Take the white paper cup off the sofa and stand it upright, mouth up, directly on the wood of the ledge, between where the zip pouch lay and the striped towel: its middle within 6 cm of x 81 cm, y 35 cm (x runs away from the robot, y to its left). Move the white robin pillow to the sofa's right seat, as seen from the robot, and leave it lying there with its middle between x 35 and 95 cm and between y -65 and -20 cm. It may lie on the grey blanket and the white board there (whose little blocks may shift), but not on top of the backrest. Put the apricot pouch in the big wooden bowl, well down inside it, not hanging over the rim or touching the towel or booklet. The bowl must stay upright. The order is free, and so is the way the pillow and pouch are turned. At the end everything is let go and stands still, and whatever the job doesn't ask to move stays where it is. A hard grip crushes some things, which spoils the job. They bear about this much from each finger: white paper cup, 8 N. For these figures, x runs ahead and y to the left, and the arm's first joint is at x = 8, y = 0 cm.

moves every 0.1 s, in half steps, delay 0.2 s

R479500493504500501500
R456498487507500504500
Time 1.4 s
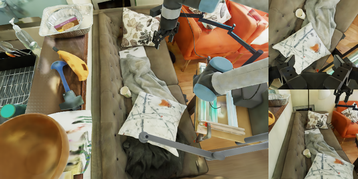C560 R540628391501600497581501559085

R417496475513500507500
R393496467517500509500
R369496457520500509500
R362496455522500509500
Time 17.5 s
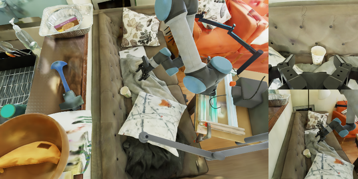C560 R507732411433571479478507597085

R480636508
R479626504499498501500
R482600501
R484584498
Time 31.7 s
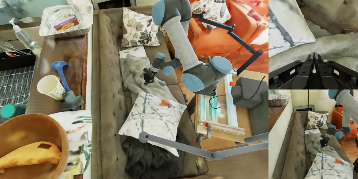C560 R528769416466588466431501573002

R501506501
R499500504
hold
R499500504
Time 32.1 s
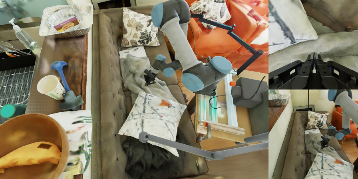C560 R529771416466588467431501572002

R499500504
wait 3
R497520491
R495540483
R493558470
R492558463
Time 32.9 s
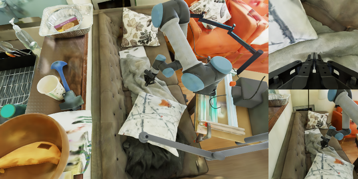C560 R529773416466588467431500572002

R485540456
R478522452
R461506448501490499499
R449504450501480499499
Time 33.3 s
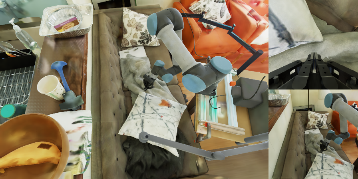C560 R527782409466588467431500572002

R436500448500472500499
R432500446500472500499
R432498444500472500499
R433498442500472500499
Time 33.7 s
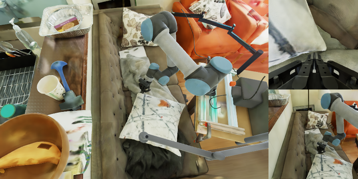C560 R518783400471589464423500563002

R436498439500472500499
R437500435500472500499
R440498432500472500499
R443498430500472500499
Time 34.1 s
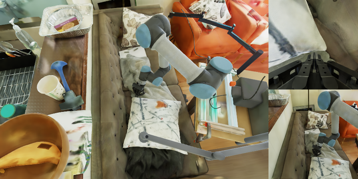C560 R506783390478589459413500549002

R446498427500472500499
R450498426500474500499
R457498430499474501499
R462498434499474501499
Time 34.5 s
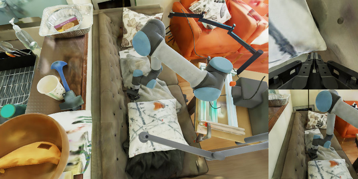C560 R496783377485589456406500533002

R471498450500480500499
R479496464500486500499
R490496484
R494496491
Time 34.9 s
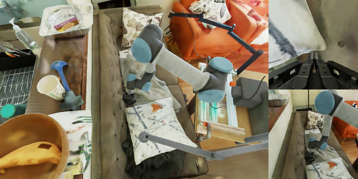C560 R490783367491588454402500519002

R497498497
R497498497
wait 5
R520490512500508503499
R541482525500516503499
R578470544498528507499
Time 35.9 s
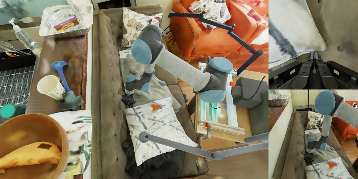C560 R489783365492588454402500518002

R599464557498536510499
R622458560485534493514
R629460556472526474512
R632462548458516457528
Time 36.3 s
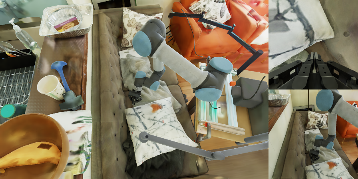C560 R503777373481587455406497534002

R632466545456512454516
R634466543453512451532
R634466543451512452520
R631472546453512451532
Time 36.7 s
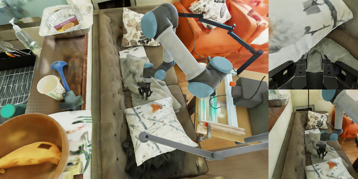C560 R527771382496576436414530541028

R628476552451510452521
R619484552461518451525
R612490547470524449513
R603498543481530443515
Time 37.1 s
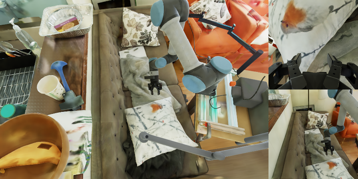C560 R551765390510553416432566533060

R598502544485532442507
R587504541491532445510
R580506540491530448505
R563508531492524457507
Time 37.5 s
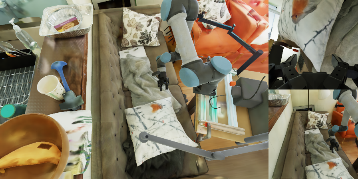C560 R569764399509538408465588533077

R552508525492520466500
R534506515496514479500
R524504507497510486500
R511502500499504493500
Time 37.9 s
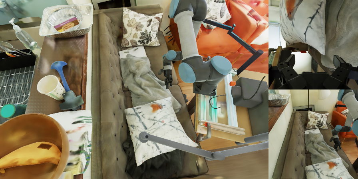C560 R580765405504532405494595532084

R506502497
R501502496
R501502496
R501502496
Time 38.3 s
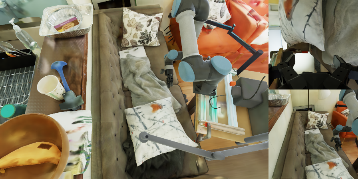C560 R582765406503532405499595532084

hold
hold
hold
hold
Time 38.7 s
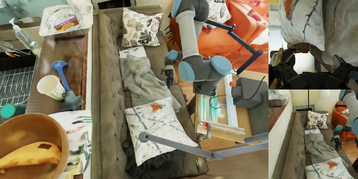C560 R582766406503531405499595531084

R502508479
R504516458499498501500
R507524432
R507526424499496501500
R506524425
R504522435
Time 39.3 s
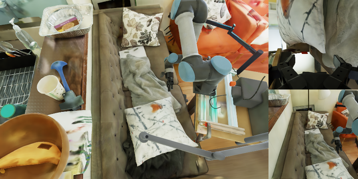C560 R583769398504531405499595531084

R502518442
R502516442
R501516443
R501516443
